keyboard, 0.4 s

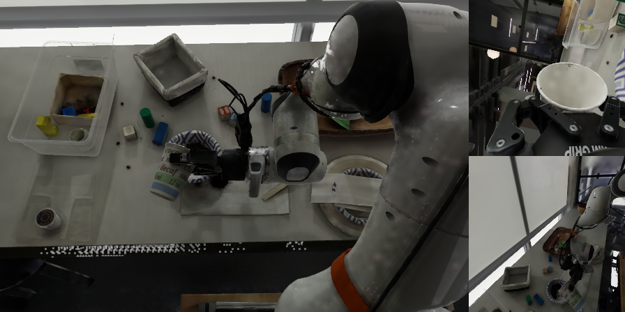R -148 742 367, -100 -6 0, -5 97 22, 82. Camera 870, -1 89 46, 100 1 0

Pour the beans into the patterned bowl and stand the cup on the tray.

> d3 w5 k9 q1 x1
